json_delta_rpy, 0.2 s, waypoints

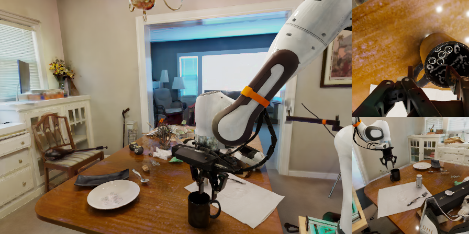R 402 -24 130, 0 0 -100, 97 -26 0, 49. Camera 210 561 519, 46 -87 -19, -88 -47 -1

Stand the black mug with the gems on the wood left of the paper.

{"arm": {"position": {"x": -1.1, "y": -2.9, "z": 37.2}, "rotation": {"roll": -0.7, "pitch": 0.6, "yaw": 0.0}, "grip": 0.71}}
